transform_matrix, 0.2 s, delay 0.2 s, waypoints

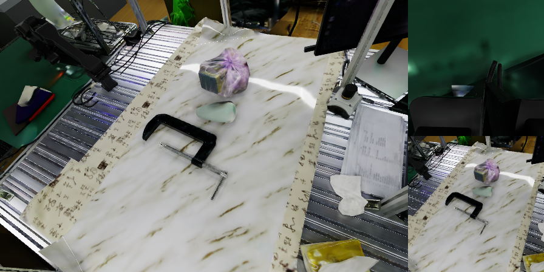R 574 84 -21, 33 -4 -94, 94 4 33, 0. Camera -968 161 686, 48 -28 -83, -71 -68 -18
matrix: -0.026 0.944 0.329 0.574 0.998 0.043 -0.042 0.084 -0.054 0.327 -0.943 -0.021; gripper: 0.000

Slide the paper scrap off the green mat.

matrix: -0.027 0.950 0.310 0.566 0.998 0.041 -0.038 0.084 -0.049 0.308 -0.950 -0.022
